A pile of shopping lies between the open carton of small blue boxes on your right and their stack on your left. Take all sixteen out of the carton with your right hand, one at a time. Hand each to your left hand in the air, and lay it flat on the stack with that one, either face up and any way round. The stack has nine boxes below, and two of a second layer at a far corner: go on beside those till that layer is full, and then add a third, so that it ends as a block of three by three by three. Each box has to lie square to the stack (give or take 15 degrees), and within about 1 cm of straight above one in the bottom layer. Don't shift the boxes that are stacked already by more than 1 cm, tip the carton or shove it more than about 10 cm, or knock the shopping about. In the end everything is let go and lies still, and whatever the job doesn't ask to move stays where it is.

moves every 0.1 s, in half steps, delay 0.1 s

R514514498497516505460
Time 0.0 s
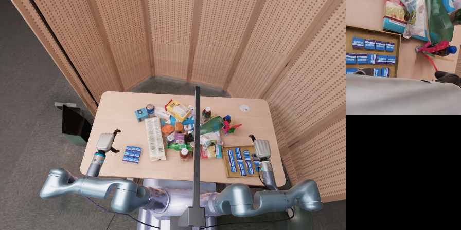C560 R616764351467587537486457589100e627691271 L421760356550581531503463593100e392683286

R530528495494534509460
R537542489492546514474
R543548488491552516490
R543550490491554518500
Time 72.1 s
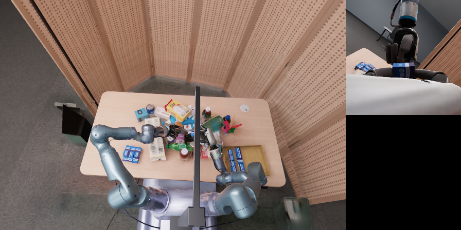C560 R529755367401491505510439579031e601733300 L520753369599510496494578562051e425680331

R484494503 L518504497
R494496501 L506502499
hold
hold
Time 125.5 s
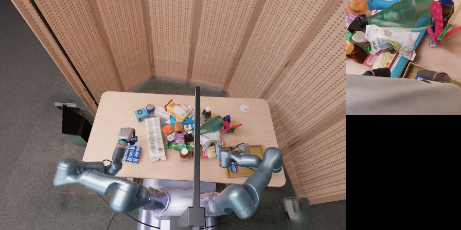C560 R598785354461574555589515543043e608708310 L438778366532594506498495600032e395692296

R527586444463540474500 L451608454521516537490
R513588457465536476500 L474600466518516531490
R507584470470534479500 L490590475514514524490
R499564484481522487500e412540522 L500562488509510515490
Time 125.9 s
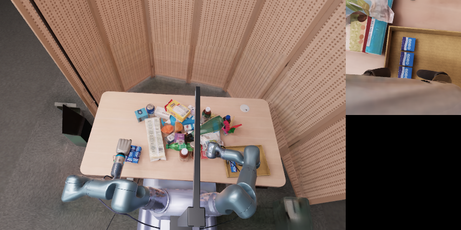C560 R604803344490591540599505513043e592721317 L428799358509598517513482597032e396712287

R495546493493512493500e437524511 L503544493506506509490
R498522498497504496500 L504520499
R496506499 L504508497
R500500500
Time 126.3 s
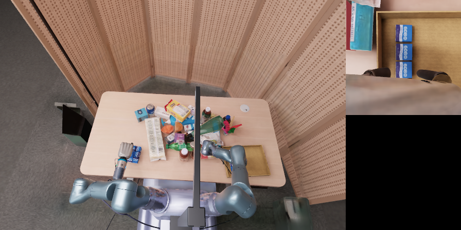C560 R603811342498594535600501504043e580727319 L428806357503598521518479596032e399721286

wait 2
R500516500 L502512498
R500534500 L502526498
R498548500 L504536497
R498554502 L504540497
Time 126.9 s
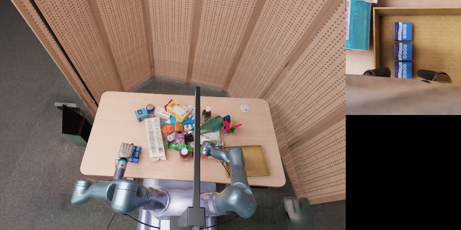C560 R604815342498594535600500504043e578729319 L428809357504598521517479596032e401723286

R498540502 L506530499
R500524500 L509520503
R504512501 L509510506
R502508500 L509504506
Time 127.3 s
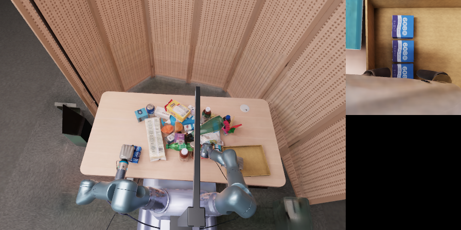C560 R604822342498594535600500504043e572733317 L428815357503598521517479596032e404728286

L507500505
Re491498504 L504500501
Re491496504
hold
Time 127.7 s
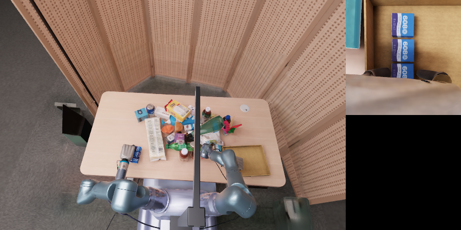C560 R604823342498594535600500505043e572734317 L429815358504598521517479596032e404728286

hold
hold
hold
hold
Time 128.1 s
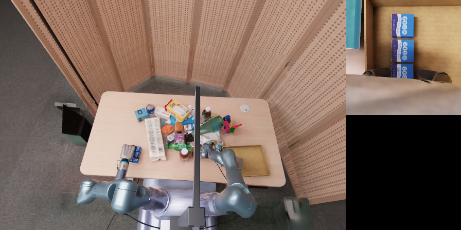C560 R604823342498594535600500504043e572733317 L429815358504598521518479596032e404728286

hold
hold
R500500502500500500466 L500498502500500500532
R500500502500500500466 L500498502500500500532
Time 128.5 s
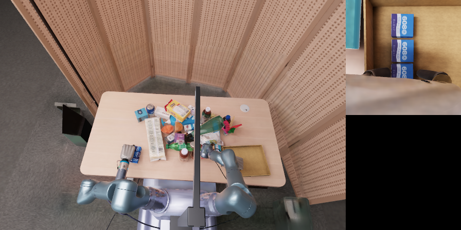C560 R604823343498594535600500504037e571733317 L429815358504598521518479596034e404728286

R498500500498500500486 L500480502498498498517
R498502498498500500486 L498462500493496497505
R498478500500500500486 L503430508484488489500
R498454502 L508406511476482482500
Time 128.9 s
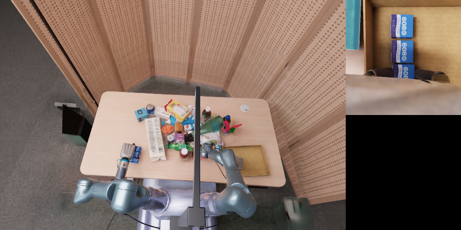C560 R603822343498594534600501505031e573732317 L430810358505598517514483597051e401722287

R505432507511492504490 L524388520473480476500
R500426510520482511490 L530386523471476475500
R499412518529472515490 L546390530473476472500
R493404530540464519490 L550398532473478472500
